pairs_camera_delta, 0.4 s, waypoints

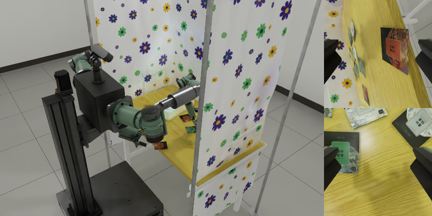R 225 101 1928, 33 74 58, 21 54 -81, 68. L -84 214 1845, 88 38 28, -47 74 49, 71. Camera 1293, 0 -83 -56

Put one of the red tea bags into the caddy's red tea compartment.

R: position x=+0 y=+0 z=+0 rotation rx=+0.2 ry=+0.5 rz=+0.1 grip=+2 | L: position x=+2 y=+8 z=+6 rotation rx=-0.2 ry=-0.2 rz=-0.1 grip=-8
